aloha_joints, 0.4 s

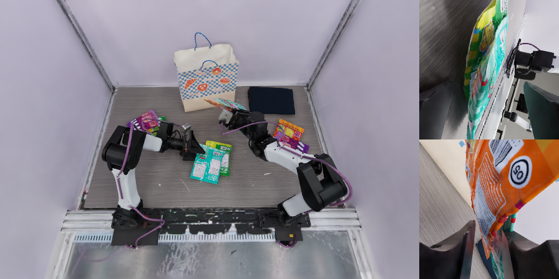R joints 27 85 44 31 -6 -52, 415 -106 208, 82 54 -18, 46 -45 76, 29. L joints -17 116 49 14 62 -38, 286 49 48, 1 -93 -36, -5 -36 93, 85. Camera -165 -12 972, 50 1 -87, 0 -100 -2
[-0.301, 2.016, 0.864, 0.246, 1.085, -0.671, 0.96, 0.466, 1.491, 0.767, 0.538, -0.104, -0.913, 0.33]

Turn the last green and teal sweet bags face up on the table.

[-0.338, 2.049, 0.882, 0.369, 1.042, -0.794, 0.96, 0.466, 1.493, 0.767, 0.538, -0.106, -0.913, 0.00]
